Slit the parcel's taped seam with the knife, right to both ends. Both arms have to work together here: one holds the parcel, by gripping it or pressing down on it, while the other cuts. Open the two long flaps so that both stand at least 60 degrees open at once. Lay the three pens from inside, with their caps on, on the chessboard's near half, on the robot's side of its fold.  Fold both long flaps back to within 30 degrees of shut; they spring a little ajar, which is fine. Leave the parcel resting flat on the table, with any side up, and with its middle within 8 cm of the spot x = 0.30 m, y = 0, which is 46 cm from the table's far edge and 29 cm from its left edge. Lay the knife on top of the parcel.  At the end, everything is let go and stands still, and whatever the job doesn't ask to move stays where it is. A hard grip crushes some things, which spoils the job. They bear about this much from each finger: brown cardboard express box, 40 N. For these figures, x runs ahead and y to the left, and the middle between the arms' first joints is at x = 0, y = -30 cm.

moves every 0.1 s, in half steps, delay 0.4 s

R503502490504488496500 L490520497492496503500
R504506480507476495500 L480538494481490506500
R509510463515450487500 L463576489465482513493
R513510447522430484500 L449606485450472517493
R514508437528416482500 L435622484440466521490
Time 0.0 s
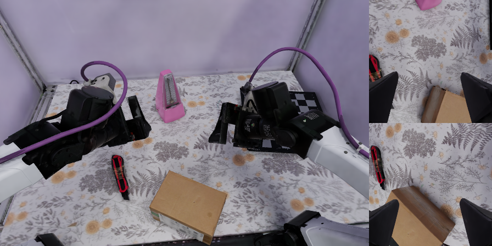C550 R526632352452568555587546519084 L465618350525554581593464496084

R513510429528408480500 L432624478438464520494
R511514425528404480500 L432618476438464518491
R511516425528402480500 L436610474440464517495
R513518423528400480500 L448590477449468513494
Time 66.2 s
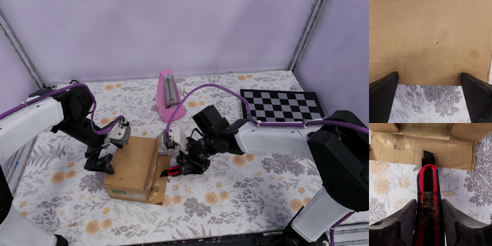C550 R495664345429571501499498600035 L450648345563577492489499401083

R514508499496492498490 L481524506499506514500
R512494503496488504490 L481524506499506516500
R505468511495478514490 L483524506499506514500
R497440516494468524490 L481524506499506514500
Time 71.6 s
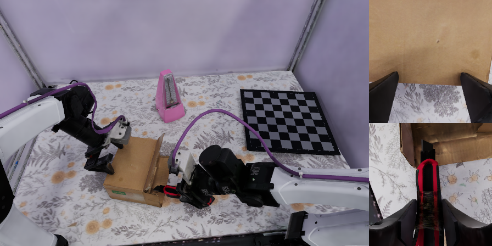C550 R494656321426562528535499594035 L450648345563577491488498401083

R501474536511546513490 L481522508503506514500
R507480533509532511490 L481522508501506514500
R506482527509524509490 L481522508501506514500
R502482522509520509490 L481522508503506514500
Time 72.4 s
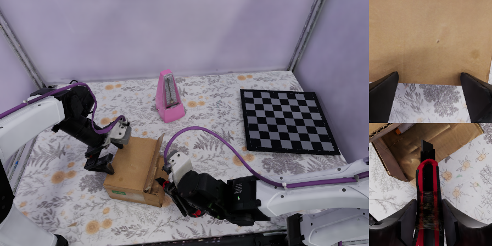C550 R493657323442561554567499574035 L450648345563577491488498401083

R495488508506504505490 L483522508503506514500
R495492506 L481522508503506514500
R494494501 L481522506501506514500
R496496500 L481522506501506514500
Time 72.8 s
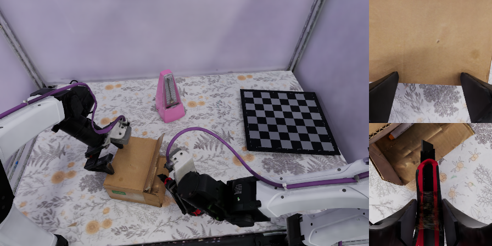C550 R493656325444558559571498570035 L450648345563577491488498401083

L481522506501506514500
L481522508503506514500
L481522508503506514500
L481522508501506514500
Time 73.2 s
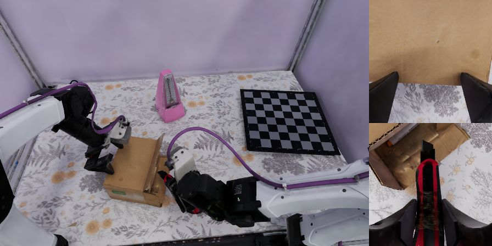C550 R493654326444556561573498569035 L450648345563577491488498401083

R491502505 L481522508501506514500
R481500512 L483522508503506512500
R465500527498502500490 L483522508503506514500
R452500536 L481522508503506514500
R448500545 L481522506501506514500
R445500547500502498490 L481522506501506514500
R459500548 L481522506501506514500
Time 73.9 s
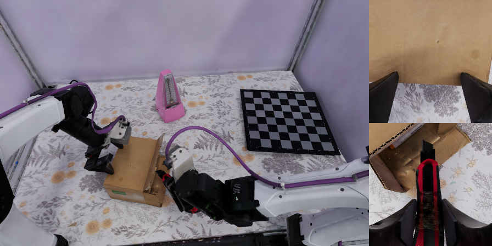C550 R490654327444556561573498569035 L450648345563577491488498401083

R473502550 L481522508503506514500
R495504550 L483522508503506514500
R504504549 L483522508501506514500
R505506531 L483522506501506512500
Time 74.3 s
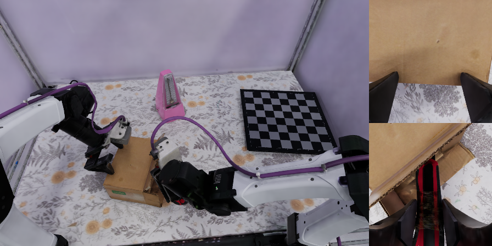C550 R481653334446556563575498566035 L450648345563577491488498401083

R503506514500494498490 L483522508501506512500
R515510507500494498490 L483522508503506514500
R531514507 L481522508503506514500
R549516509 L481522508503506514500
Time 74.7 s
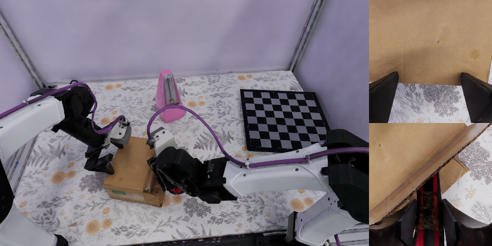C550 R481653340447556563576498565035 L450648345563577491488498401083

R566518506 L481522506501506514500
R567510510 L481522506501506514500
R563504516500494498490 L481522508503506514500
R554506523500490498490 L481522508503506514500
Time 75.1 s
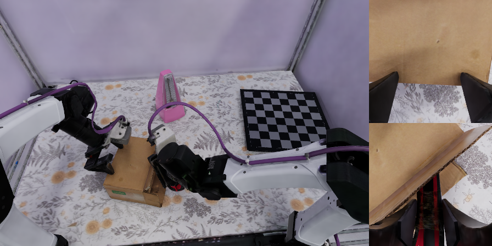C550 R482653342446556563575499566035 L450648345563577491488498401083

R552510529500486498490 L481522508501506514500
R540512526498484498490 L483522508501506512500
R532514519498484496490 L483522508501506512500
R518512504498484498490 L481522508503506514500
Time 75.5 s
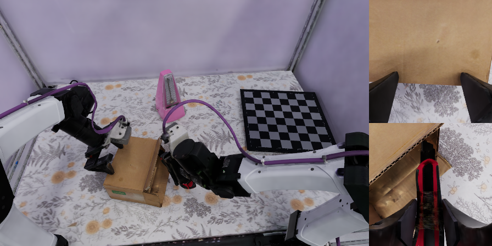C550 R491653345446556563576498566035 L450648345563577491488498401083

R511510493500486498490 L481522508503506514500
R509510489500490498490 L481522508503506514500
R511510491500492498490 L481522508501506514500
R511512491498494498490 L481522508501506514500
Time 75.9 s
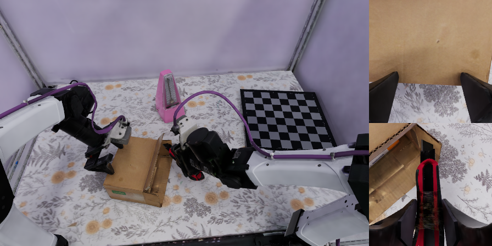C550 R496654351445556561574498568035 L450648345563577491488498401083

R511510491 L481522508503506514500
R511510493 L481522508503506514500
R508504497 L483522508501506514500
R504502498 L483522508501506512500
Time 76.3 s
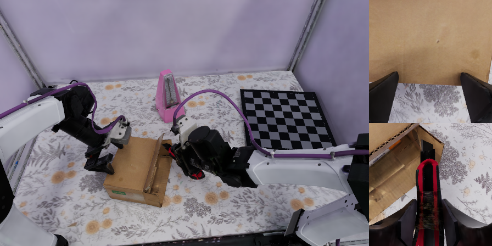C550 R495654350443556560572498570035 L450648345563577491488498401083

L483522508501506512500
L483522508503506514500
L481522508503506514500
R518500498 L481522508503506514500
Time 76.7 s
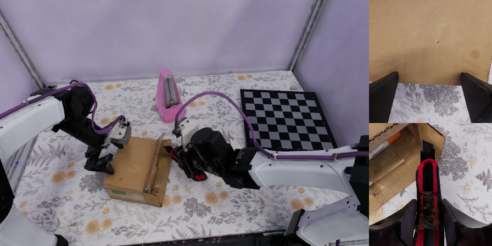C550 R497655349443557559570498571035 L450648345563577491488498401083

R535498493 L481522508501506514500
R569496490 L481522506501506514500
R591494490 L481522508501506514500
R591512533502498500490 L481522508503506514500
R580534572502496500490 L483522508503506514500
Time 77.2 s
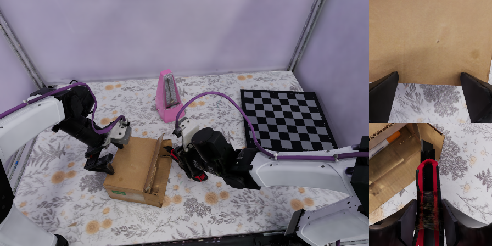C550 R498655349442557559570498571035 L450648345563577491488498401083

R558554608502494498490 L481522508501506514500
R539558620504488502490 L483522508501506512500
R521544622509484507490 L483522508501506512500
R512524630517482514490 L481522508503506514500
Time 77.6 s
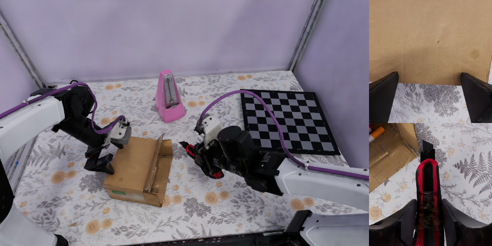C550 R513653355443552564574498567035 L450648345563577491488498401083

R492508606521482514490 L481522508503506514500
R479506576523484514490 L481522508503506514500
R470506537517484510490 L481522508501506514500
R470506521513486507490 L481522508501506514500
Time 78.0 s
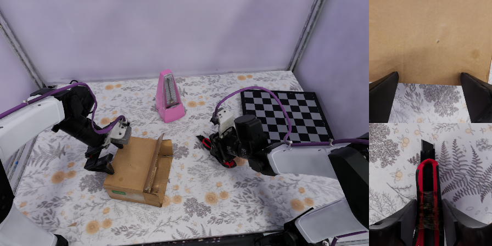C550 R524666369447558562576500565035 L450648345563577491488498401083

R479504514508490505490 L481522508501506514500
R483504510506494505490 L481522508503506514500
R486506505502494504490 L481522508503506514500
R488508501 L481522508503506512500
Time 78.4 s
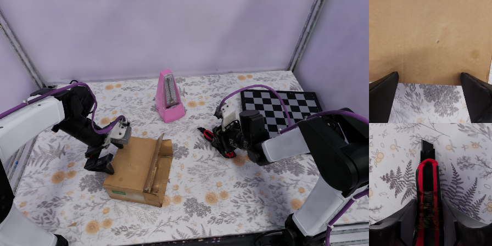C550 R525670380442551564574499568035 L450648345563577491488498401083

R488510499 L483522508501506512500
R488510497 L483522508501506514500
R490512497 L481522508503506514500
R490512497 L481522508503506514500
